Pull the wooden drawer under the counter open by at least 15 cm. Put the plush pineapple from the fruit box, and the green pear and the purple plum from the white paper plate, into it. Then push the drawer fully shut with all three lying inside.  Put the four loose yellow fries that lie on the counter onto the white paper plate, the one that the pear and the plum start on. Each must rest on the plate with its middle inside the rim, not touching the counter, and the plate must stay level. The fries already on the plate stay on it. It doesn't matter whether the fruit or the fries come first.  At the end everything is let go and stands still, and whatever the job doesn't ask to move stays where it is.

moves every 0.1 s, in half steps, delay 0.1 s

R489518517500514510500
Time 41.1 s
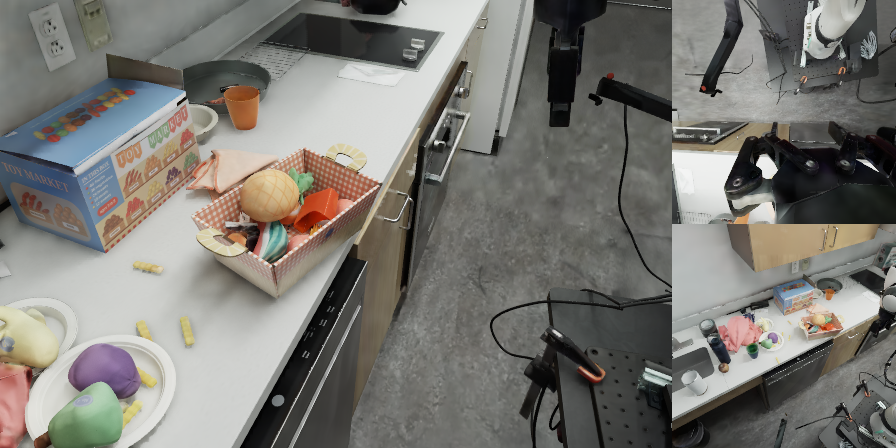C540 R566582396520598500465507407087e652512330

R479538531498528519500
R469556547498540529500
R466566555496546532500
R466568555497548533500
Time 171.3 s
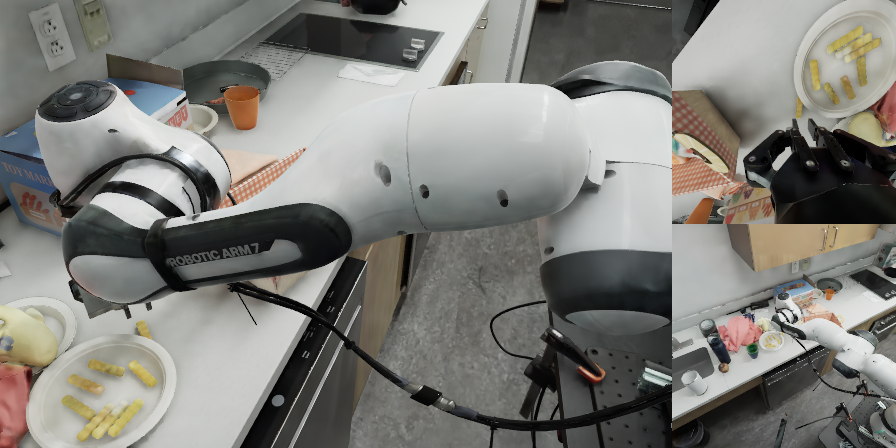C540 R427644371487598515416498445024e551565332

R496498499
R493498500
R491498498
R493498500
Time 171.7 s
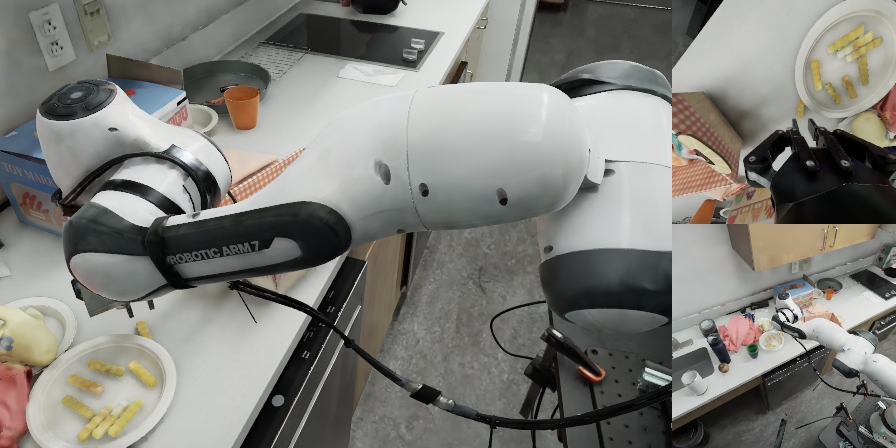C540 R427644371488598515415498447024e551565333

R493500500
R494504501
R494506501
R497506500
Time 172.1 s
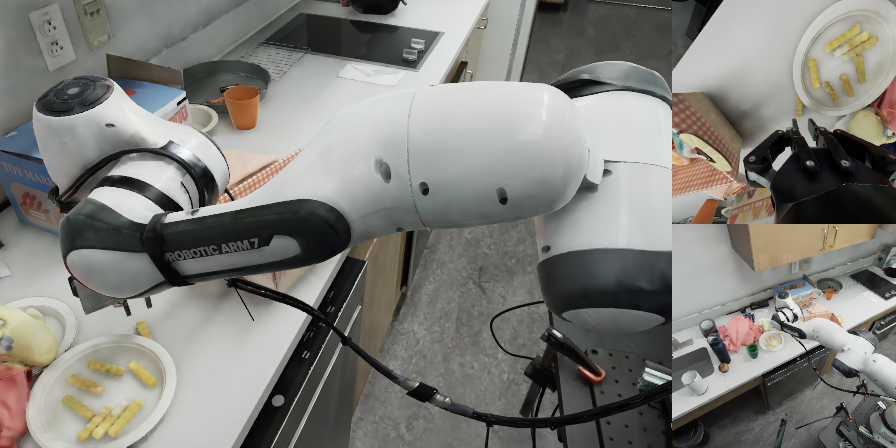C540 R426643371488598515415497447024e551565333

R498504499
hold
hold
hold
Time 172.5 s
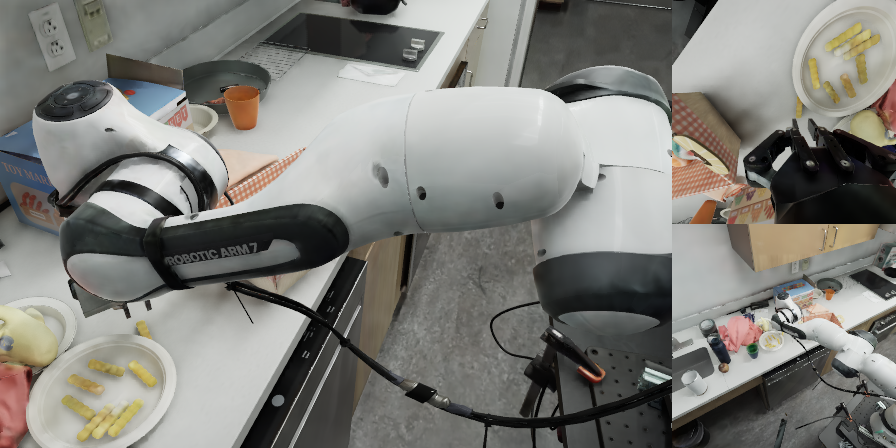C540 R426644371488598515415497447024e550567334

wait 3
R499524504
R496548509499502502500
R493560512
R488564513
R484550511
R481536505
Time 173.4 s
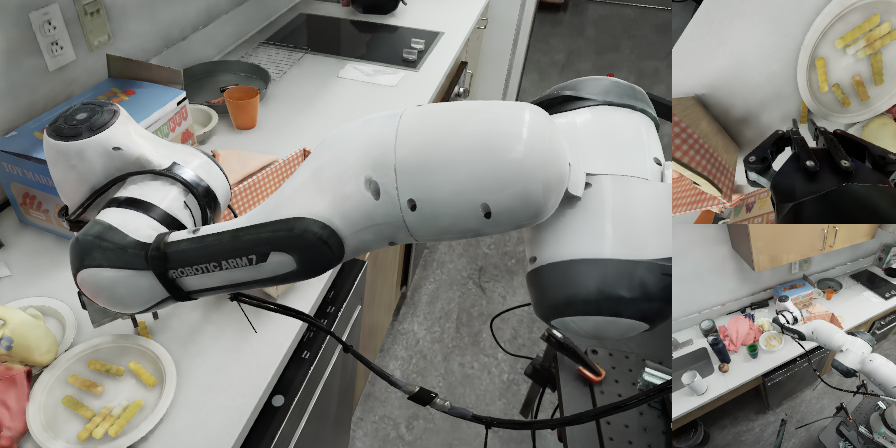C540 R427652372490598514415498448024e550569335

R480522503501498506500
R482518501
R486518502
R486518502
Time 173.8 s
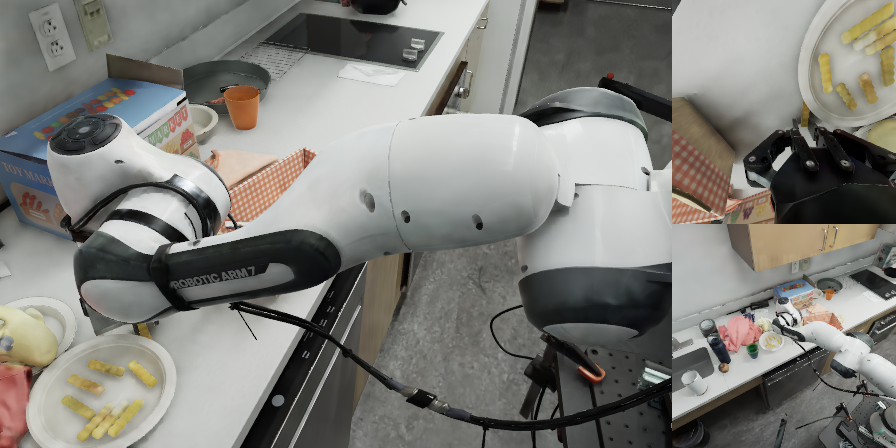C540 R426655373489598514415498448024e549572335

R487514500
R487510500
R487508500501500506475
R487508500501500506475
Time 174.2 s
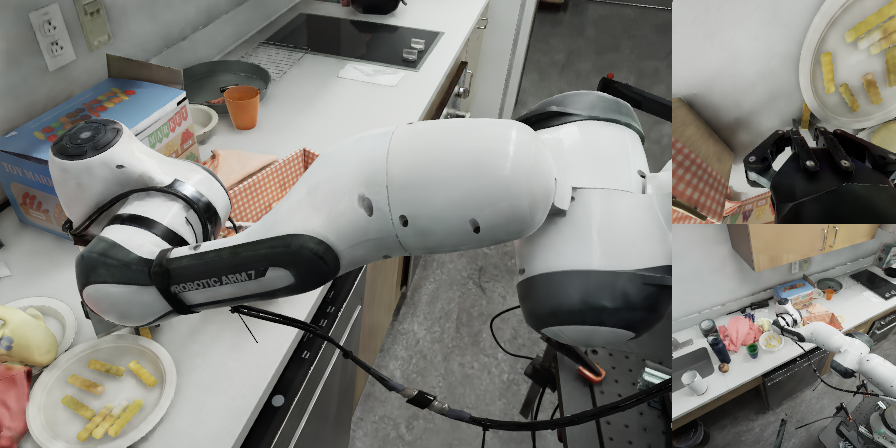C540 R426656373489598514415498448023e549573336

R487510500501500506478
R491510498499500504486
R496510499500500503488
R500510500500500500488
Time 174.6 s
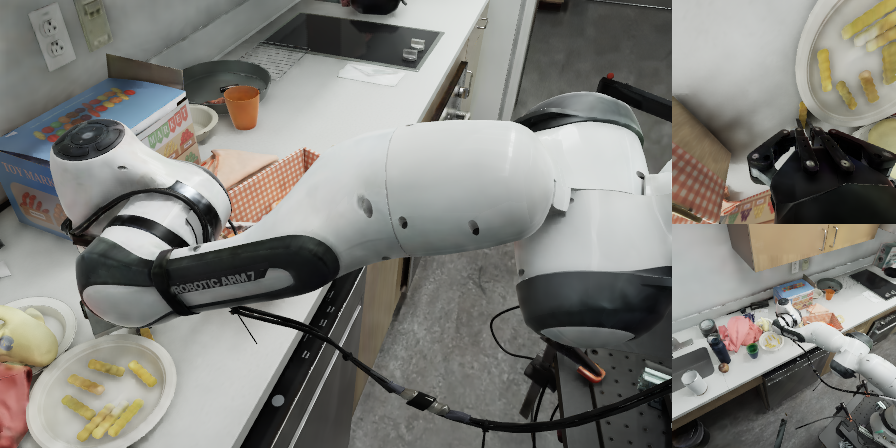C540 R425656373487598514415496448011e549573336

R502510501500500500488
R503510500
R503510500
R504510501
R504510501
R510508507
R515506516
R520504523
R528500529
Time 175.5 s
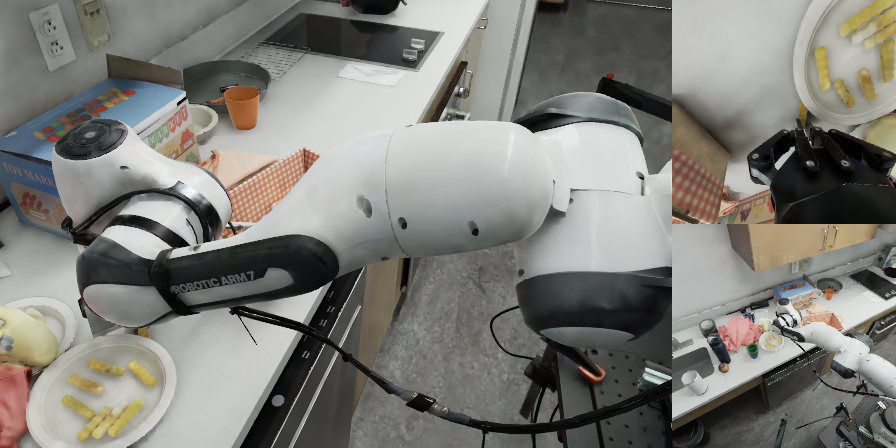C540 R424656373486598514414495448011e549573336

R532464527
R535428519499496494490
R532428511499496494490
R527432501499496494490
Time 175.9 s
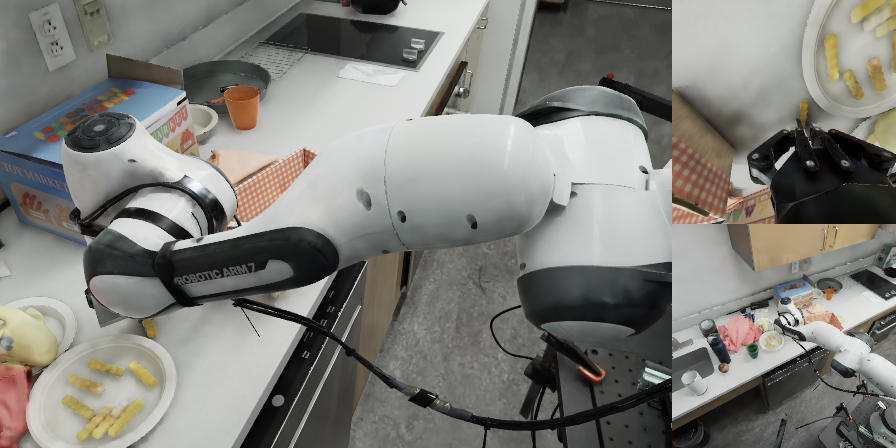C540 R425654377485598515414495449011e549572336

R529448495498496493490
R529462495499496492490
R529468495499496492490
R526468495500496493490
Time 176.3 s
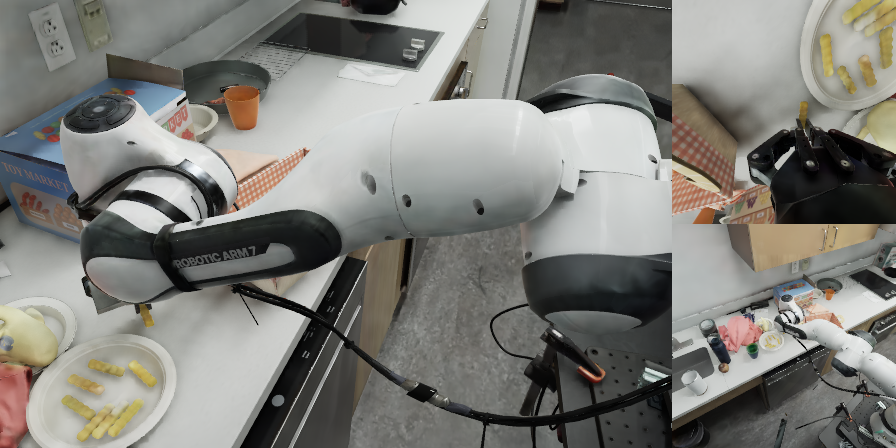C540 R425650378485598515414494449011e550569336

R524468495499496494490
R517472498
R513484500
R506494502
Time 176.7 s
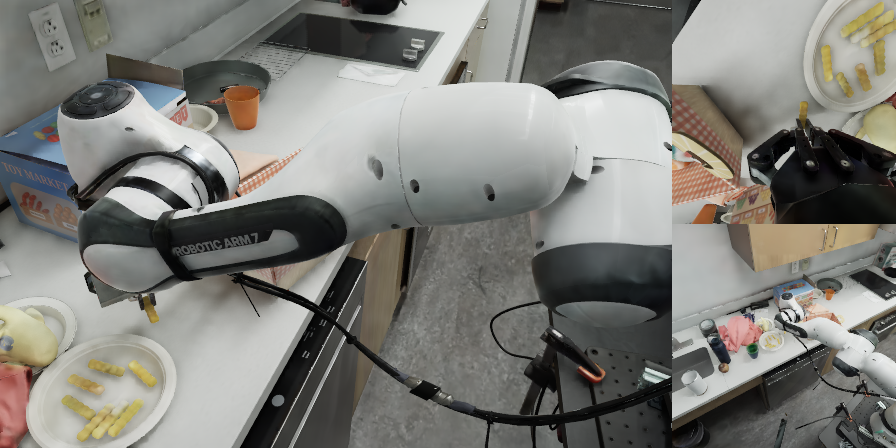C540 R428647377487598514415496448011e551566335

R500504503
R498508503
R494506501
R492504501
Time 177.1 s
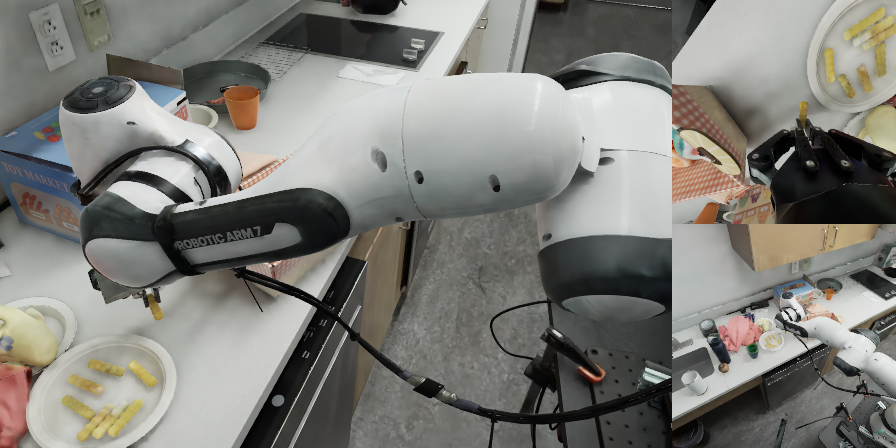C540 R429646377488598514415497447011e551564334

R490502500
R492502501
R492502501
R492502501
R492502501
R484496478508486503490
R481490455512470504490
R480488434516456505490
R488490423518450503490
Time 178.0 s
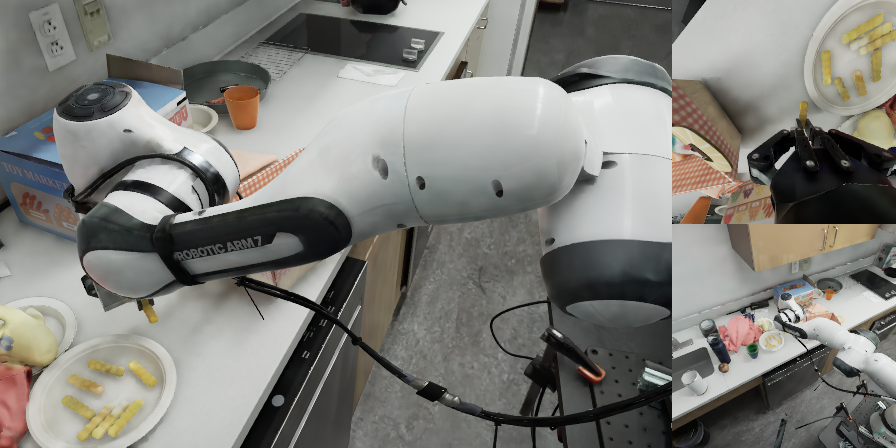C540 R426645374485597516420498440011e551564332

R497496425516450502490
R503496430514450501490
R508500433514450501490
R512502434514448501490
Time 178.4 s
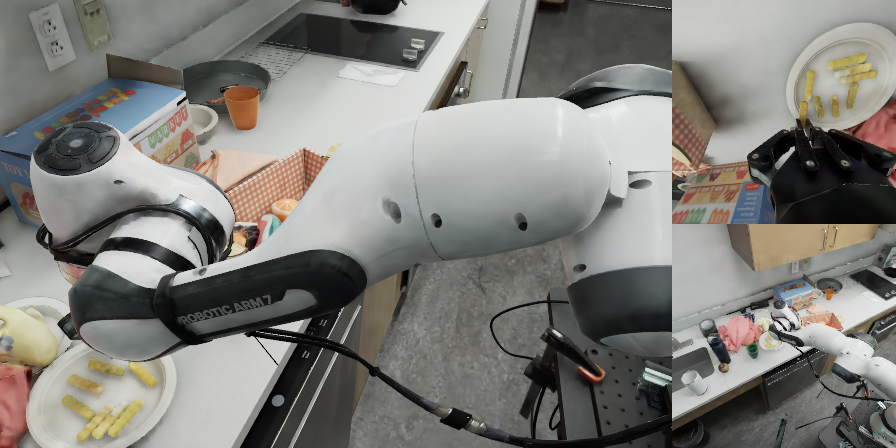C540 R422646362477595521439503421011e553562325

R517502455510464500490
R520504457508468499490
R519502462508472499490
R518502463507472500490
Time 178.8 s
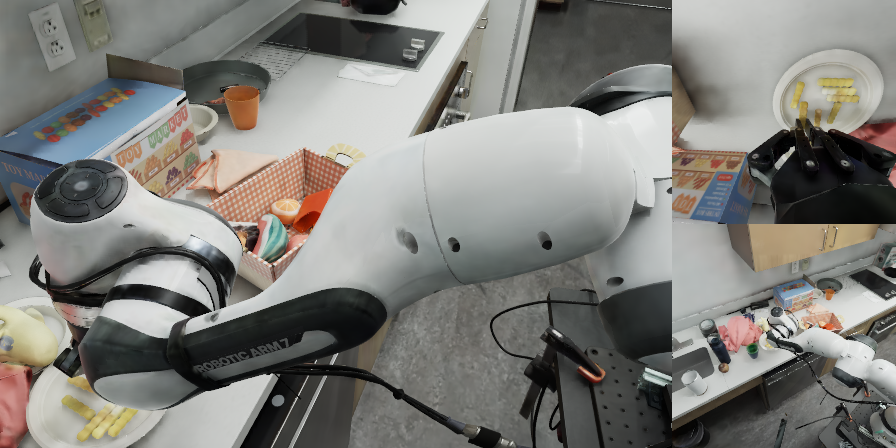C540 R421647353472593523456509411011e554560321

R517500468506478499490
R517506481503486500490
R518508493501492498490
R517510501
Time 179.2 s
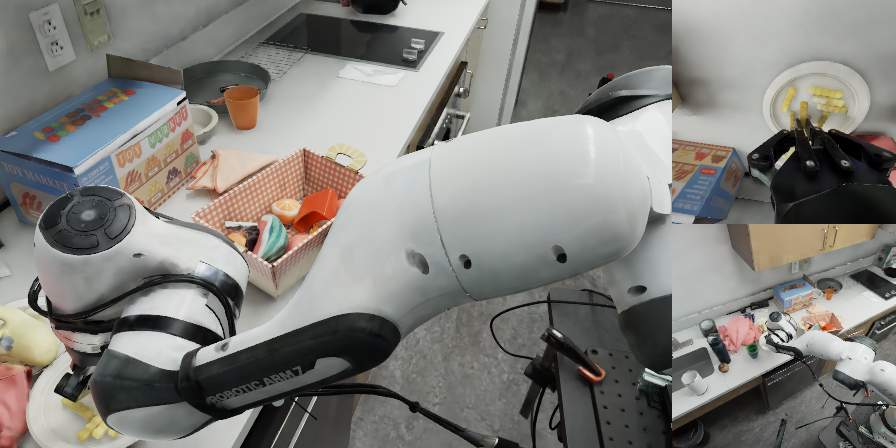C540 R421649348469592523466512407011e555559318

R516512505
R514512505
R512514504
R511512506
